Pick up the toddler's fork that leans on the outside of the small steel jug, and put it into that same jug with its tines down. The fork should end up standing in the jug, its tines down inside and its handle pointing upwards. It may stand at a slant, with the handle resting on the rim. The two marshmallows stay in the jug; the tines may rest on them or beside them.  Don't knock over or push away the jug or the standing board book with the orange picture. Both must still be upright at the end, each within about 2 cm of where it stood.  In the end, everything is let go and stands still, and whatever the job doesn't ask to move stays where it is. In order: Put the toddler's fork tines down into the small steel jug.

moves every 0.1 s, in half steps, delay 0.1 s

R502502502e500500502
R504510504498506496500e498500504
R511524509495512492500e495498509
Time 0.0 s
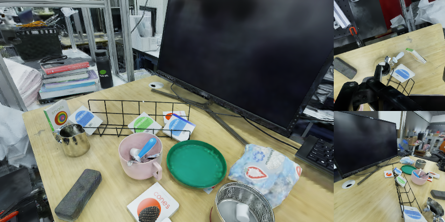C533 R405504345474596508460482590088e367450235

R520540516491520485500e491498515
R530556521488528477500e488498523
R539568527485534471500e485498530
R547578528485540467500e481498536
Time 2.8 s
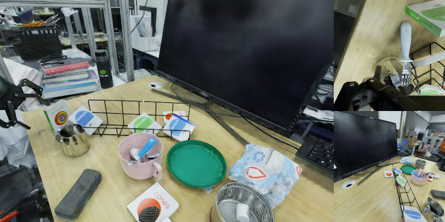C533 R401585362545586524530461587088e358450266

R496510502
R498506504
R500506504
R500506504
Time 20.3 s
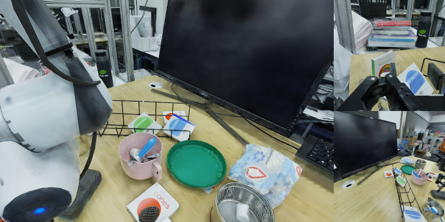C533 R426568354458516589590498543051e420444275

R499504492
R501504492
R501504494
R502502498
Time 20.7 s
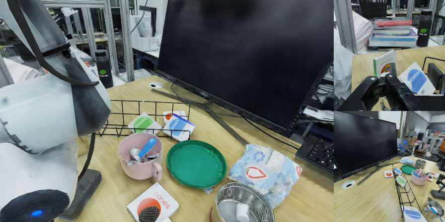C533 R426568353457516589590500543051e419444275

hold
hold
hold
hold
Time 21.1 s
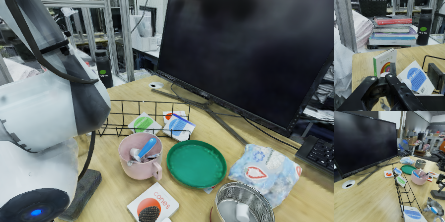C533 R427568353457518589590500543051e419443274

hold
hold
hold
hold
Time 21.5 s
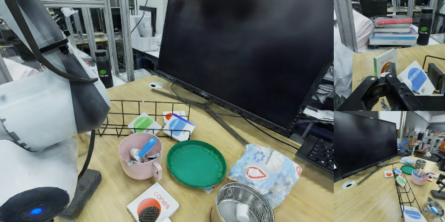C533 R426568353457518589590500544051e418443274

hold
hold
hold
hold
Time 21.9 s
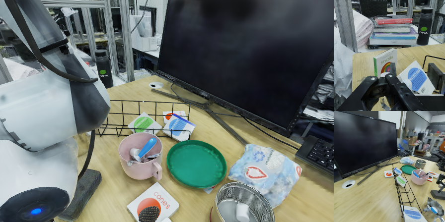C533 R426568353457518589590500543051e418443274

hold
hold
hold
hold
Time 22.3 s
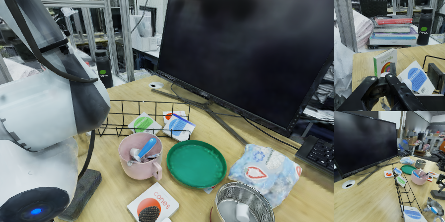C533 R426568353457518589590500543051e418443274

done
